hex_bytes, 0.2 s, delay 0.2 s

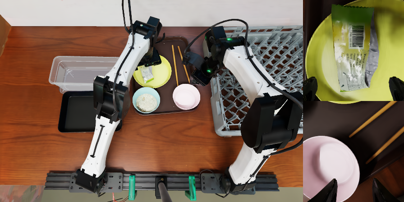R 177 681 334, -29 96 4, 54 13 83, 36. L -28 724 424, -3 99 11, 96 0 29, 75. Camera 792, 0 94 33, 100 0 0

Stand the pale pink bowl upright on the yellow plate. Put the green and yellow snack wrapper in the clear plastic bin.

7E08178997F68067FC9AF7FD7F48A88287D68022A1
